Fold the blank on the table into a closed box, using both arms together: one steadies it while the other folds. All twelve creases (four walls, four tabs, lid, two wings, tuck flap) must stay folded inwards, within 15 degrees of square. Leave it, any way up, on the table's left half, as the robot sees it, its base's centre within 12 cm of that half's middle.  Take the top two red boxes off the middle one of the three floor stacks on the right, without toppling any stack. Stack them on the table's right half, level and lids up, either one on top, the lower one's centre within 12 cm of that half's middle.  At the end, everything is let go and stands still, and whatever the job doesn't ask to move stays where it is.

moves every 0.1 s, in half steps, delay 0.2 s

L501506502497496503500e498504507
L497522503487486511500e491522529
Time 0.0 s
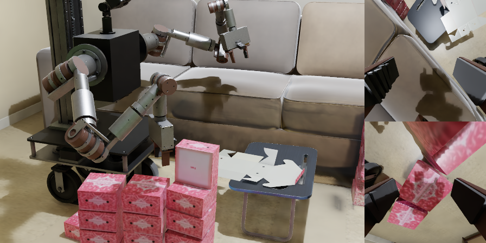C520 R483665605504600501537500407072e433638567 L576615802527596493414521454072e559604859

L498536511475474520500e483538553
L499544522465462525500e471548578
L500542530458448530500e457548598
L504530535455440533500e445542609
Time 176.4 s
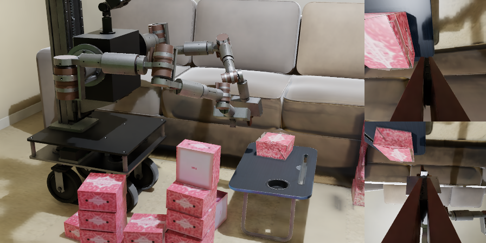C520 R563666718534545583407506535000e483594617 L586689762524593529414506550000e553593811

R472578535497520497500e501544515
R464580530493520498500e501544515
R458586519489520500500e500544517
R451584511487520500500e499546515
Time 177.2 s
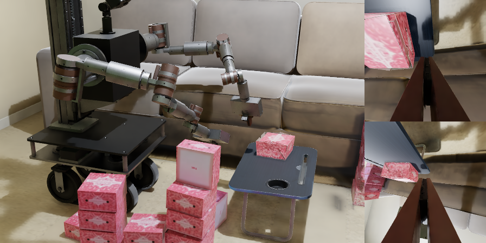C520 R547701725558555560422516561000e484612624 L586689762524593529414506550000e553593811

R419574480477510506500e493538515
R415566477476508509500e493536515
R412560474474508509500e492534513
R415552471476506509500e492532513
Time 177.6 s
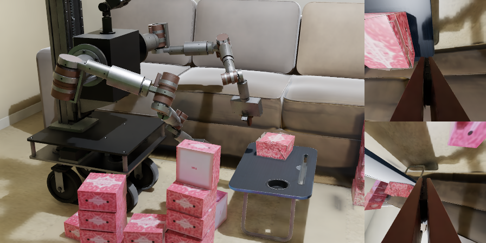C520 R530717720560568543427524564000e482620627 L586689762524593529414506550000e553593811

R418544472478502510500e491530512
R426536471477502508500e493526509
R431528474479502507500e493524511
R438524475481500507500e493520509
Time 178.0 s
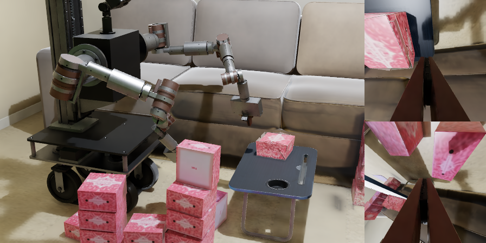C520 R513727713557578526428531562000e481626629 L586689762524593529414506550000e553593811

R450518478485498505500e494516506
R460512483489498504500e495512504
R471508489492500503500e497510503
R483504495e497506503
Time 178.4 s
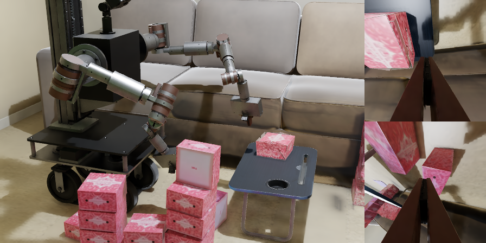C520 R501731707553583516426536557000e480630631 L586689762524593529414506550000e553593811

R496500499e500502500
hold
hold
hold
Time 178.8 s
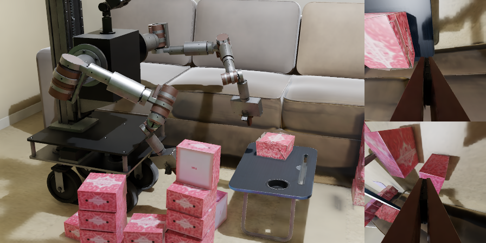C520 R499732707552584515426536557000e479631631 L586689762524593529414506550000e553592811

hold
L508494506506514492500
L516488509513526483500
L519486510517528481500
L518486508517528483500
L518488508515528484500
L519488510515530482500
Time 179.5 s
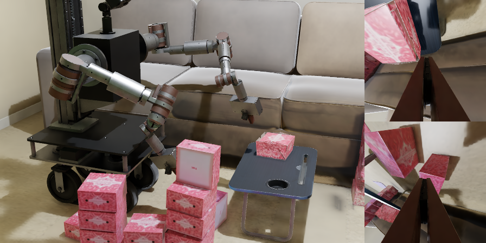C520 R499732707552584515426536557000e479631631 L590686764542585533427510567000e553590811

L515488507515530484500
L514486503515528484500
L509488497518530485500
L506488492519530487500
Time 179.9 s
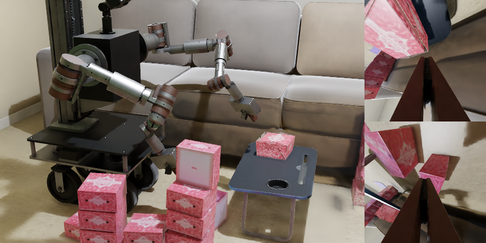C520 R499732707552584515426536557000e479631631 L594683765560574530445510583000e553589810

L502488489517530488500
L502488487517530488500
L502488487517530488500
L502490487517530488500
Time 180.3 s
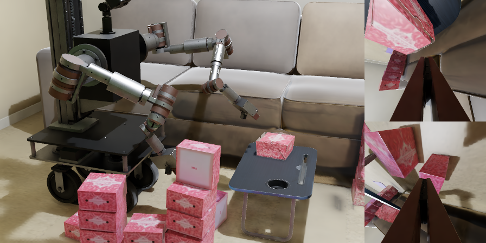C520 R499732707552584515426536557000e479631631 L595680763573564524467502594000e552588807

L498492484517530488500
L494494483517530488500
L491498480517530489500
L487504477518530491500
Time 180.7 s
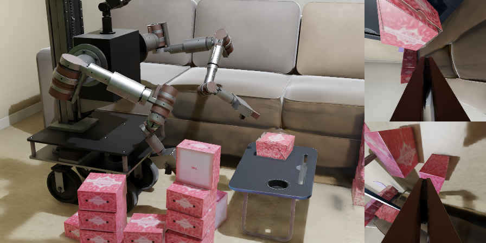C520 R499732707552584515426536557000e479631631 L594678759583554513489492599000e551587805

L491504486511518494500
L492504488511516494500
L486506479514524493500
L488504485511518496500
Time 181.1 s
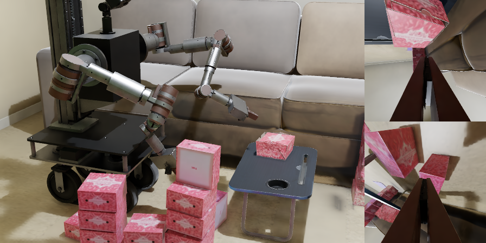C520 R499732707552584515426536557000e479631631 L592679755588548504506481598000e550587802

L489504487511518496500
L486504479514526493500
L490506484511520494500
L490508489511516494500
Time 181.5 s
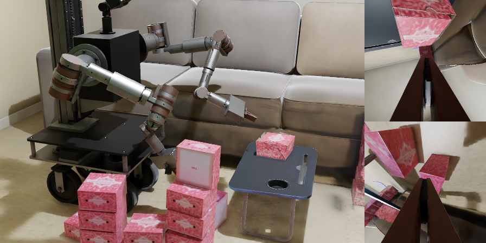C520 R499732707552584515426536557000e479631631 L589680751590544493521471593000e549587800

L484510485513522495500
L484510485511520496500
L483514489511518496500
L481516488511518496500
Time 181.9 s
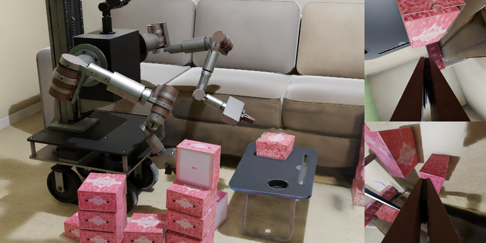C520 R499732707552584515426536557000e479631631 L587681748590541484533463587000e548588798

L481516488511518496500
L487512492508514497500
L487512492508514497500
L481516490509516497500
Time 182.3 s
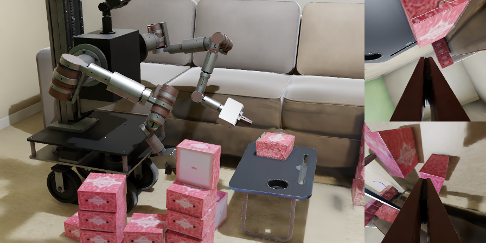C520 R499732707552584515426536557000e479631631 L583683745588540475542456579000e547589796

L481518490511518496500
L485516493509514497500
L485514493508514497500
L481516488510518499500
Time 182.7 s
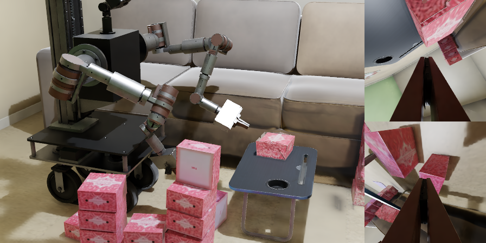C520 R499732707552584515426536557000e479631631 L580687743586540468550449570000e546590794

L481518490512518498500
L485514493509514497500
L483514495508514497500
L481518494508516497500
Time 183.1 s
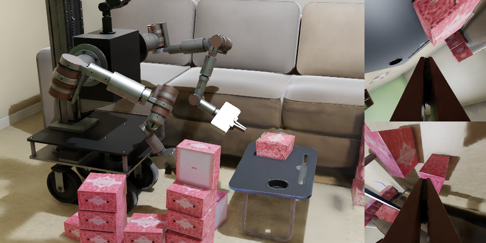C520 R499732707552584515426536557000e479631631 L576690741582541460557443559000e545591792

L482520496509516497500
L482520496509516497500
L489510498506508498500e505510507
L489512500504508501500e505510509
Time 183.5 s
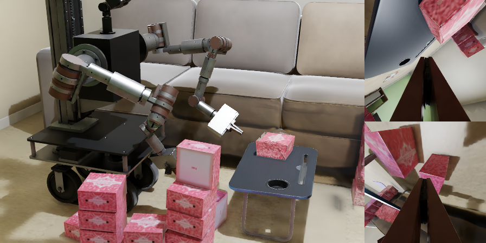C520 R499732707552584515426536557000e479631631 L572694740578542453562438548000e545593791

L483518500506512500500
L481518500508514497500
L479520501508514499500
L483518500506512500500
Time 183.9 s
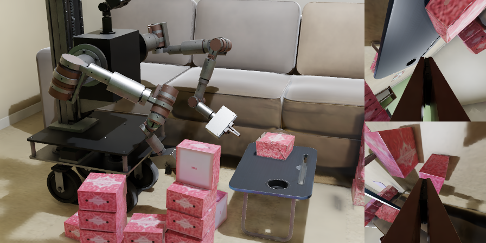C520 R499732707552584515426536557000e479631631 L569697740574543448565436540000e545594791

L485518499506512498500
L482520502508512497500
L480520503508514499500
L481520500508514499500
